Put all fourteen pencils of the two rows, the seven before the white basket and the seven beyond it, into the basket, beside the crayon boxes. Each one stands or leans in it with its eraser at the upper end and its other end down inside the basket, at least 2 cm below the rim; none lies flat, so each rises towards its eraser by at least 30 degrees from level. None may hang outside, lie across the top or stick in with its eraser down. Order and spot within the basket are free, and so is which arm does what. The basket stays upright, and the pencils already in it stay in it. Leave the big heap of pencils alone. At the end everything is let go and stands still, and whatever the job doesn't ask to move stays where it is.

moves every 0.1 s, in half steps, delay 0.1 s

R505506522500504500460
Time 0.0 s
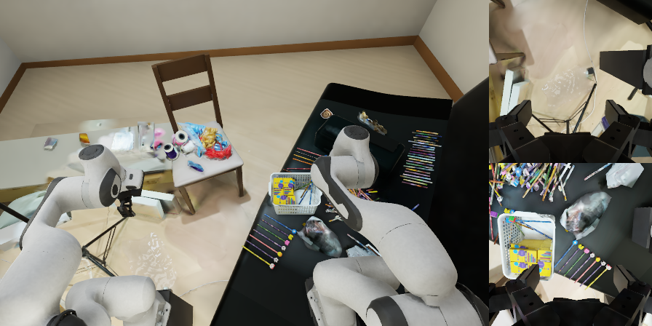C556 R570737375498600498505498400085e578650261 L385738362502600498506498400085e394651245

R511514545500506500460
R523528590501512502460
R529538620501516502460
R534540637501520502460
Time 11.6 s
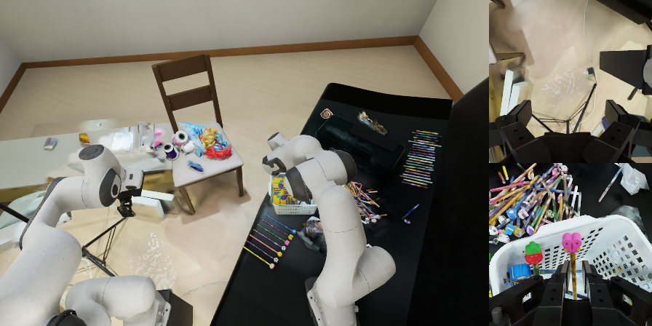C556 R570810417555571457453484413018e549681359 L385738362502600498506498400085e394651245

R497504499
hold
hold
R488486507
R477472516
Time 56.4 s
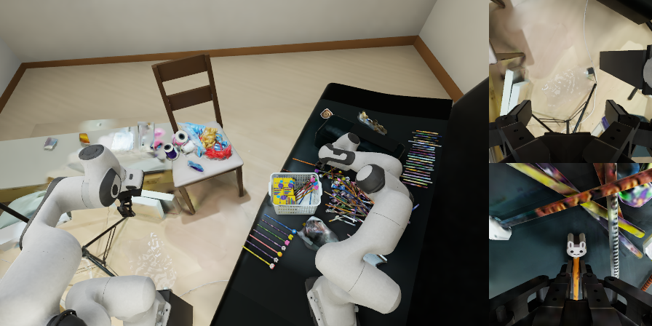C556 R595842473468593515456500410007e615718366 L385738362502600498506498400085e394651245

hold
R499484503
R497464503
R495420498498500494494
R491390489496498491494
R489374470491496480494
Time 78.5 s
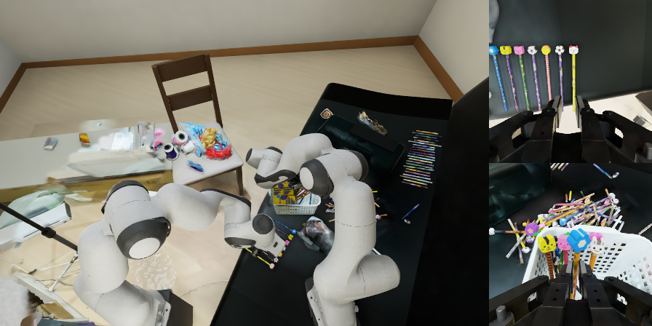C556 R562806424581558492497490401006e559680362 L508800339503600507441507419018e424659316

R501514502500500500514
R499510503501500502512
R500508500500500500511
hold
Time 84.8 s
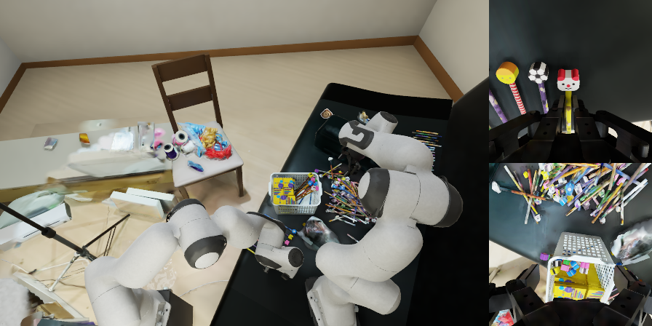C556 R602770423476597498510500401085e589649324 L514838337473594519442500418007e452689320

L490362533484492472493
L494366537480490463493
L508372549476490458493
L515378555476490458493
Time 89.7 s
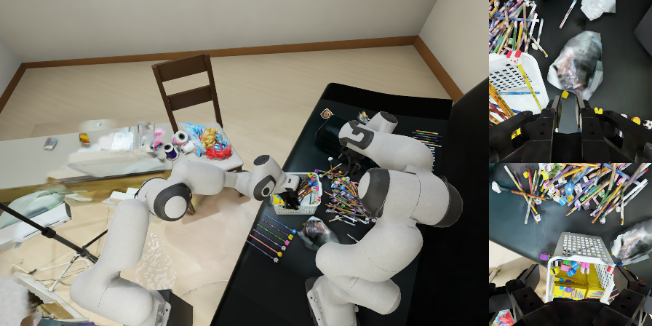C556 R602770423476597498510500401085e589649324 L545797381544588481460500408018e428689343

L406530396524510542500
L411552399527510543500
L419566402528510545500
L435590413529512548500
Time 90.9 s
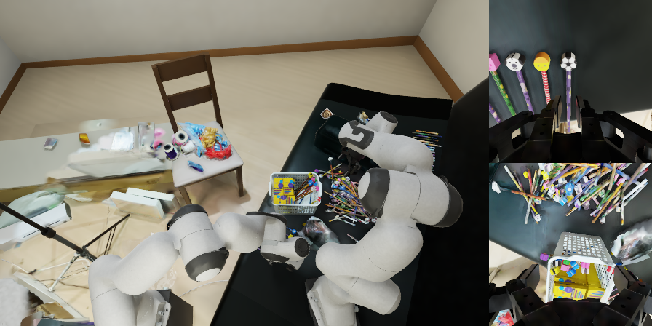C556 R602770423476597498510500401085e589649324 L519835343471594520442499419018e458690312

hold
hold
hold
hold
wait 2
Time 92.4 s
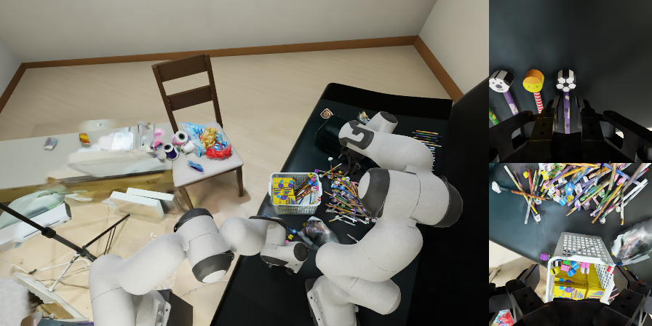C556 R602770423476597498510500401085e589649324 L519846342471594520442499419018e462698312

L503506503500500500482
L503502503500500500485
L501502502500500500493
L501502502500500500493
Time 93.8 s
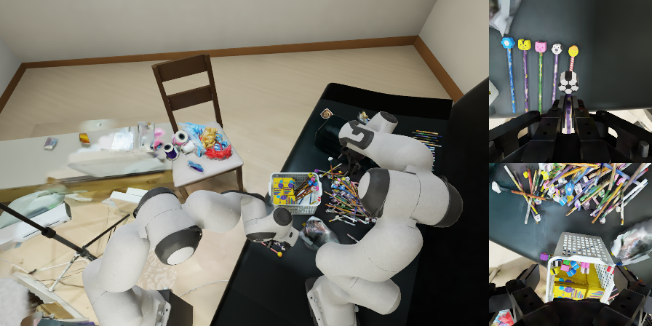C556 R602770423476597498510500401085e589649324 L521804355503600505455506411007e438669318

L536392565481486460493
L545408576482488462493
L557414582483488464493
L568426588485488465493
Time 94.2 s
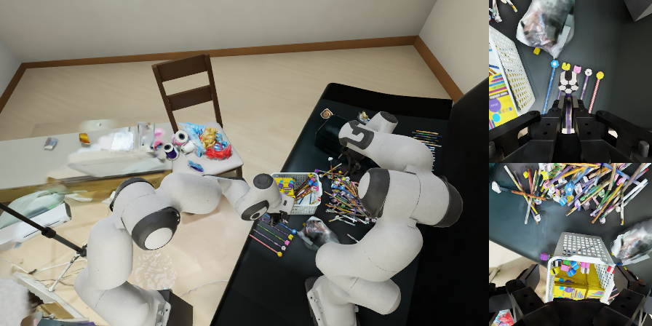C556 R602770423476597498510500401085e589649324 L530783372531595496467507406007e426666325

L573436591484490468493
L574448592486492471493
L573456591487494475493
L558470565490496482493
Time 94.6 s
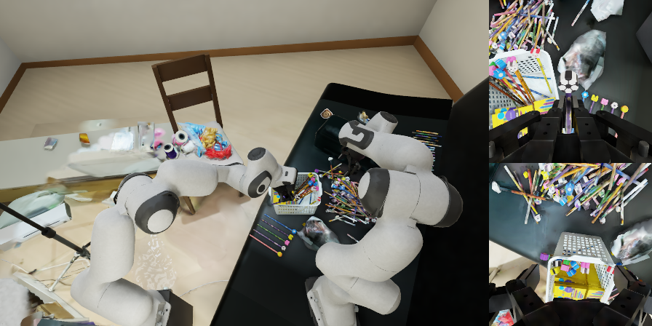C556 R602770423476597498510500401085e589649324 L544772392550586491475504403007e424673335

L541480541493496488493
L519490514
L505494502
L499498494
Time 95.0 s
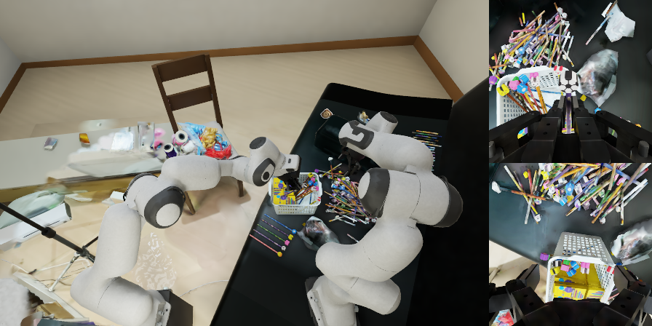C556 R602770423476597498510500401085e589649324 L550770397555583490477503403007e426679339

L498498496
hold
hold
hold
hold
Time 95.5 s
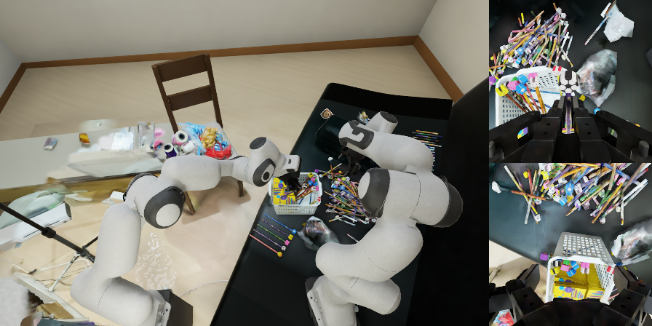C556 R602770423476597498510500401085e589649324 L549770397555583490477503403007e426680339

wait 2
L519498505498500496493
L537496510499498492493
L575496523495494483493
L599496529490490476493
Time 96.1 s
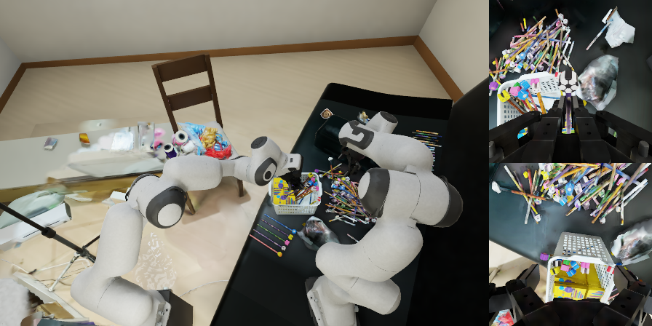C556 R602770423476597498510500401085e589649324 L556768398560580489479502402007e429685341

L608522535489490474493
L602550535492492475493
L555592522496496484493
L514616513499498494493
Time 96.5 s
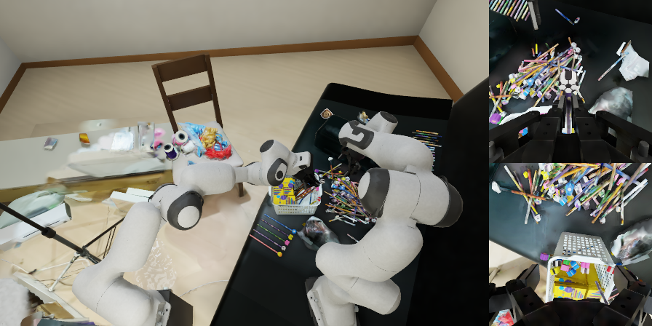C556 R602770423476597498510500401085e589649324 L574778404572568488485499401007e437704344

L483618507
L485610506
L494592502
L497576503
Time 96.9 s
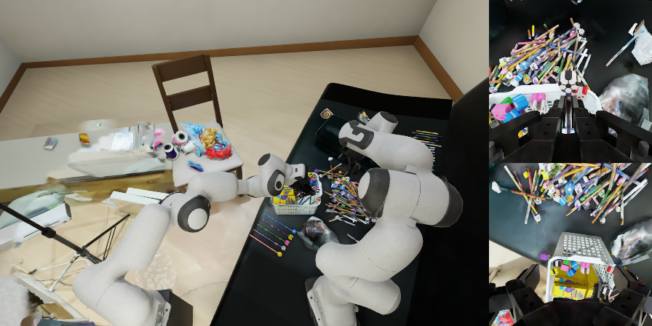C556 R602770423476597498510500401085e589649324 L571802404572569488485498401007e440717345

L500542504
L500524504
L502514504500500500514
L502514499500500500511
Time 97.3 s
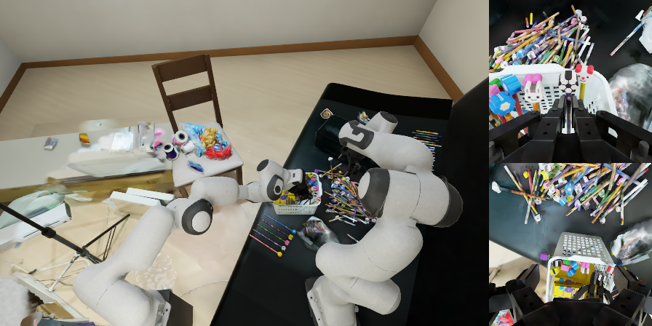C556 R602770423476597498510500401085e589649324 L570809405572568488485498401007e441724345

L503508501500500500511
L503504501
hold
hold
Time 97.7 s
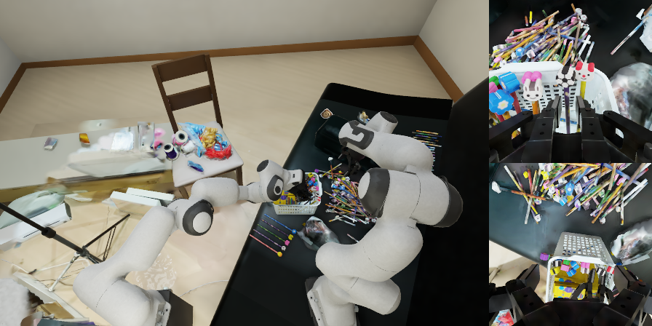C556 R602770423476597498510500401085e589649324 L570809405572568488485498401018e441725345

hold
hold
L486486502
L467468505
L446438481504504509500
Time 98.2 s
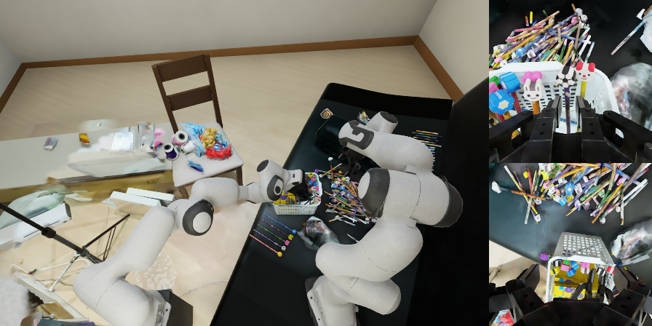C556 R602770423476597498510500401085e589649324 L569807406572568489486499401018e439719345

L437422453509510520500
L423460411513514536500
L409508393517514545500
L398546389520516548500
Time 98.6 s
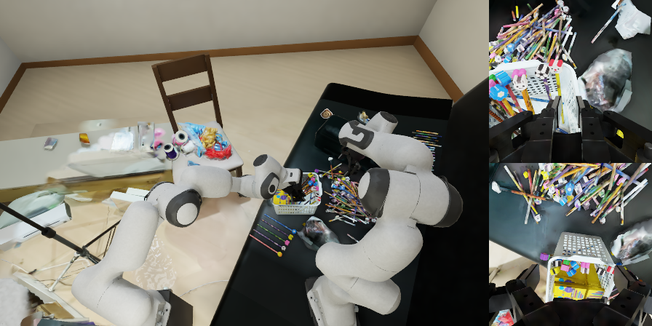C556 R602770423476597498510500401085e589649324 L553798391554583488475502403018e435695342

L401540394522516547500
L406538396522516552500
L409548399523518553500
L424576404526520556500
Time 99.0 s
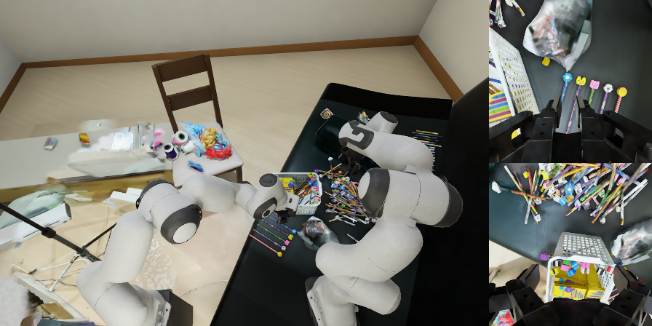C556 R602770423476597498510500401085e589649324 L534807370520598497461505408018e441680326

L436594412527520558500
L455604430526520556500
L474608444525520553500
L488584472518514538500
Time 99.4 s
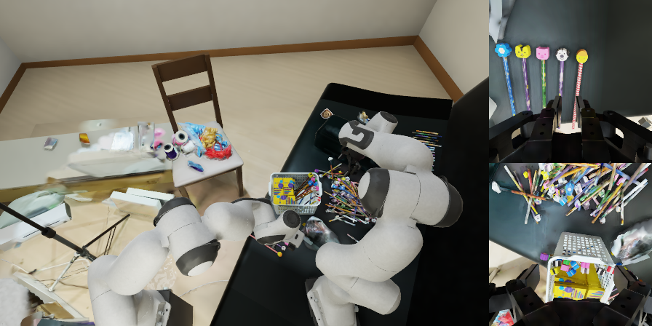C556 R602770423476597498510500401085e589649324 L524828352481597513445501417018e455685311

L496558486513508525500
L499518503505504511500
L495502509
L497498503
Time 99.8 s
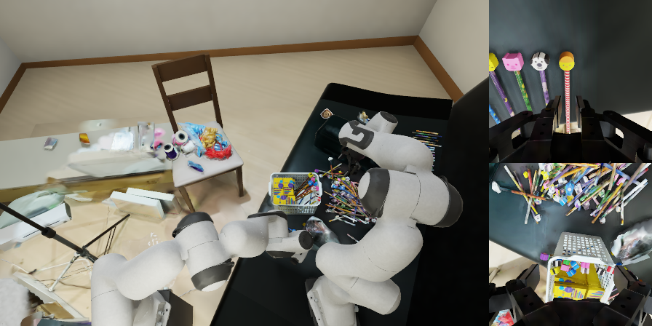C556 R602770423476597498510500401085e589649324 L524835350471594520442499419018e462694306

L496500502
L496500500
hold
hold
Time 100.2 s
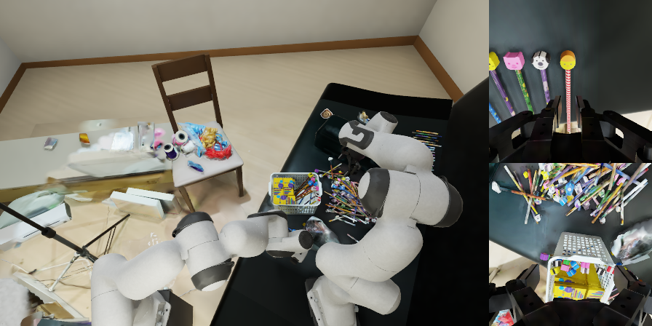C556 R602770423476597498510500401085e589649324 L523835350471594520442499419018e462694307

hold
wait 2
L502516499
L504532498
L506548499
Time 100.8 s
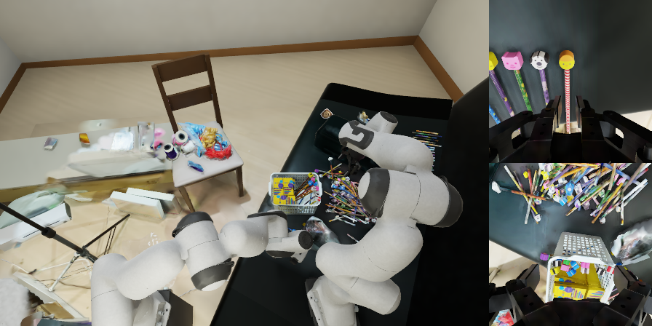C556 R602770423476597498510500401085e589649324 L523837350471594520442499419018e463696307

L509552501
L507534501
L504520500
L504508500
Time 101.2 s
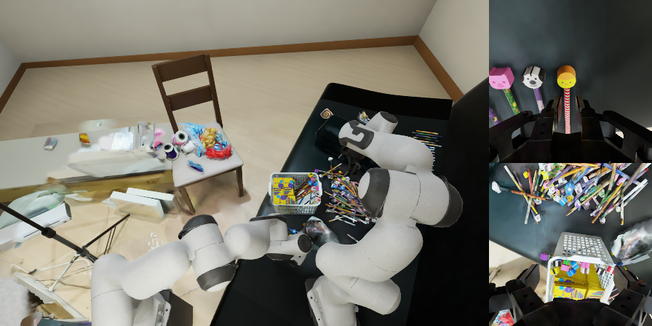C556 R602770423476597498510500401085e589649324 L524845350471594519442499419018e465702307

L504508500
L503508501502500499482
L503506501502500499482
L503502501502500499485
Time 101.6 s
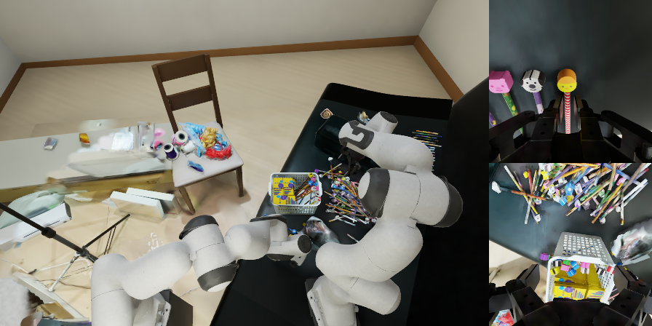C556 R602770423476597498510500401085e589649324 L524846350472594520442500419007e465703307

L500502500500500500493
L500502500500500500493
L500502500500500500493
L498480501
L496458502
L493412509498498496493
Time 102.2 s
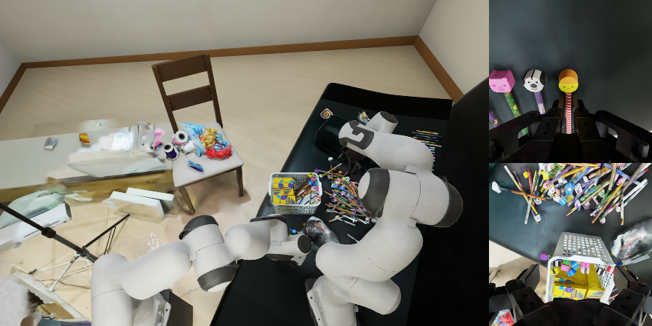C556 R602770423476597498510500401085e589649324 L524843350472594520442500419007e463698307

L491382515497496493493
L490366528494492485493
L490368533491490480493
L500376541489488474493
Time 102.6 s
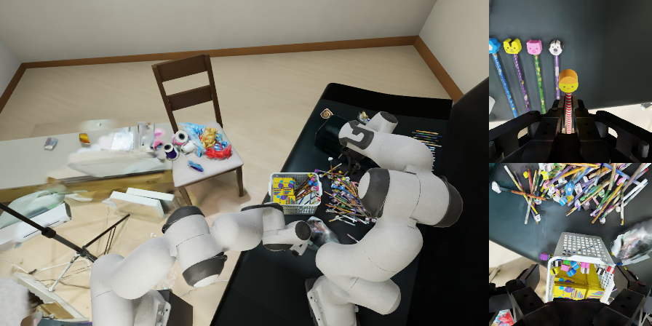C556 R602770423476597498510500401085e589649324 L524817356481597517446504416007e454682309

L507380547488488472493
L522386558487486469493
L530392565487486464493
L545408576486484462493
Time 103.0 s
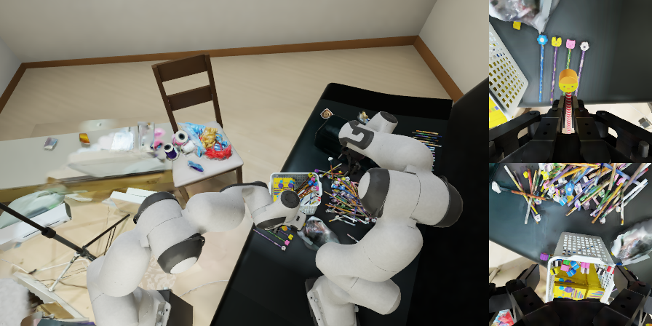C556 R602770423476597498510500401085e589649324 L528793368502600508457508410007e442670314

L555418583485484461493
L571432591485484459493
L576442596485482459493
L575454594485484461493
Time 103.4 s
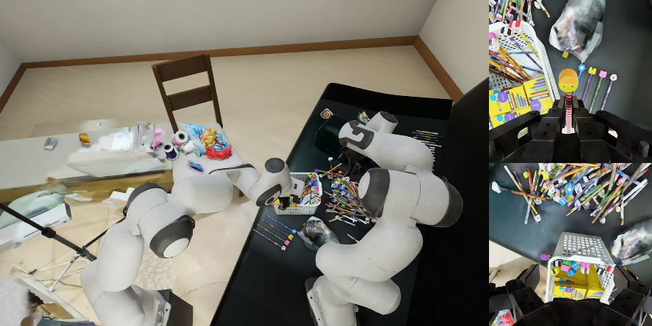C556 R602770423476597498510500401085e589649324 L540778387530595501473510404007e436671322

L576458587486486462493
L557468563490490472493
L540478544492492482493
L519490514496496491493
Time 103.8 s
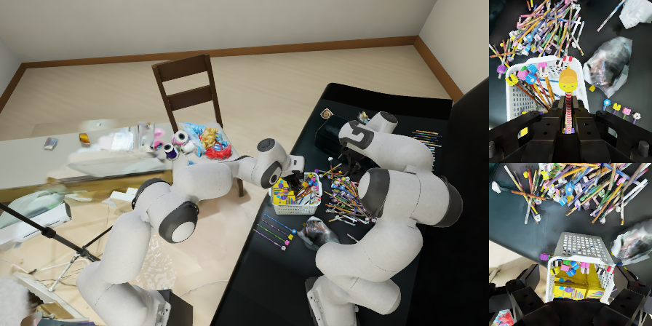C556 R602770423476597498510500401085e589649324 L551772402549587498483507402007e436679331

L508494503
hold
hold
L499496498
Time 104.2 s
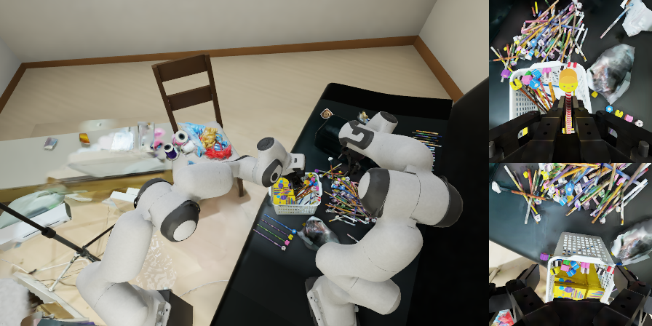C556 R602770423476597498510500401085e589649324 L553771402550586498484507402007e436680332

hold
hold
hold
hold
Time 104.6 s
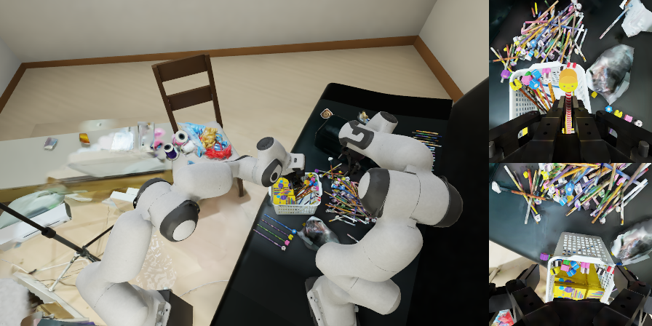C556 R602770423476597498510500401085e589649324 L552771402550586498484507402007e437681333

hold
L523498508498498494493
L547494515495496489493
L594498532492490477493
L621506540489486470493
L593562534494488475493
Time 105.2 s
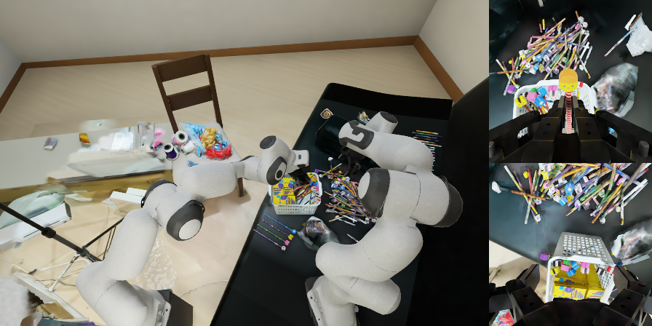C556 R602770423476597498510500401085e589649324 L568770407562578497491504400007e441692336

L547614524496494484493
L501644513498496494493
L488636512
L485604506
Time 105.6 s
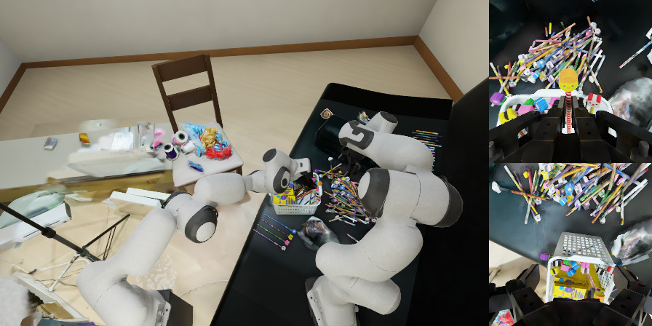C556 R602770423476597498510500401085e589649324 L571797410567574498495502400007e446713339

L491582504
L497548503
L499530503
L497526499501500502514
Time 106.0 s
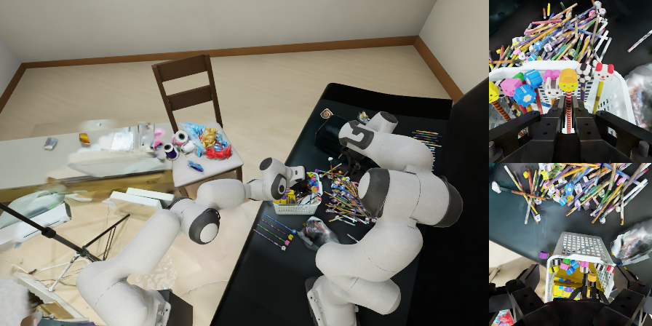C556 R602770423476597498510500401085e589649324 L570807411568574498495502400007e446721340

L497528499503500501511
L497528499503500501511
L499522498
L504500500
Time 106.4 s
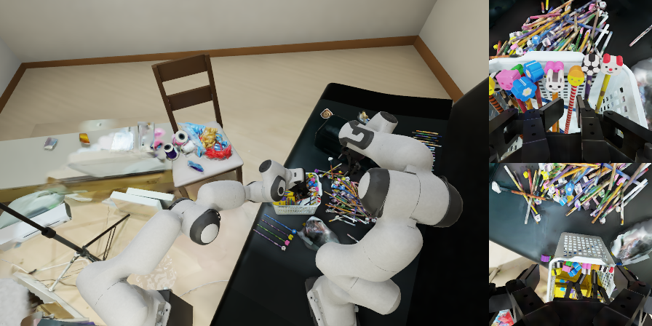C556 R602770423476597498510500401085e589649324 L569811410567574498495503400018e446723340

L503492501
hold
L500504500
hold
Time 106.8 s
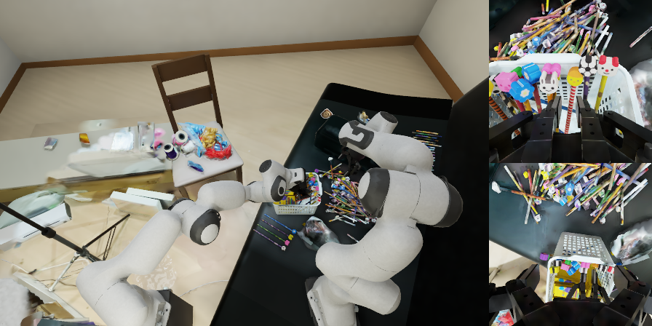C556 R602770423476597498510500401085e589649324 L569810410567574498494503400018e447723340

hold
hold
L485484500
L470468502
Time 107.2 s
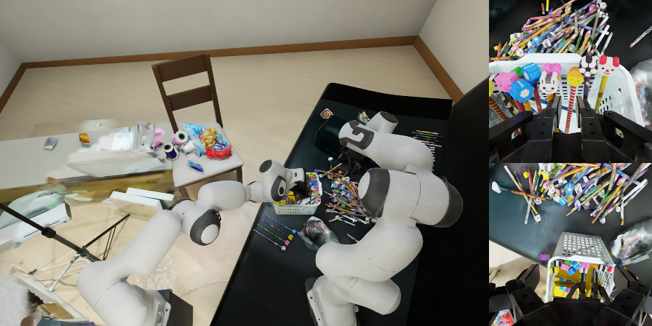C556 R602770423476597498510500401085e589649324 L569810410567574499495503400018e446719340

L454434478502504510500
L448412455503510518500
L430444412510516535500
L413490392515520546500
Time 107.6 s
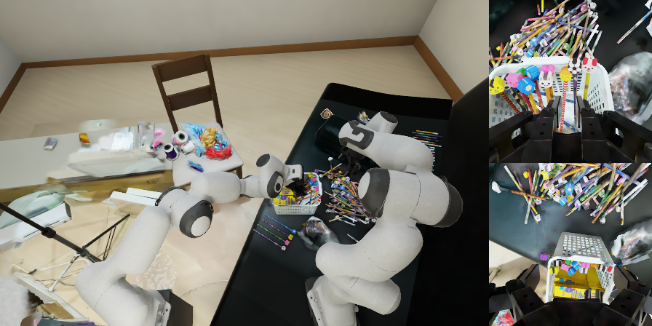C556 R602770423476597498510500401085e589649324 L559795403558582497486506401018e442700338

L401534384518520553500
L411528388517520551500
L416536394518522553500
L418554398519524555500
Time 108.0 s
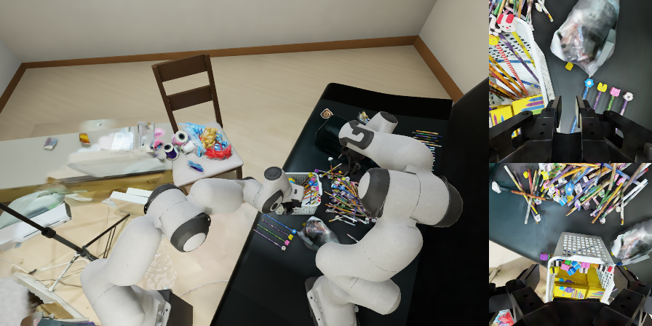C556 R602770423476597498510500401085e589649324 L540802379523597501467508406018e446683323

L436588410519524555500
L452602418519524555500
L473610442518522549500
L488612455516520543500
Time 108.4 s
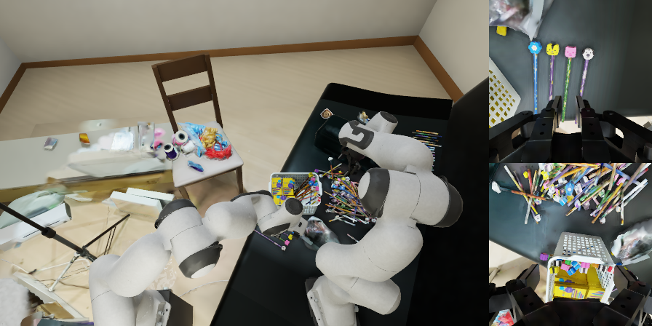C556 R602770423476597498510500401085e589649324 L529822361485598513448503415018e456686310

L496586476510514528500
L500558489508508518500
L501516502503502507500
hold
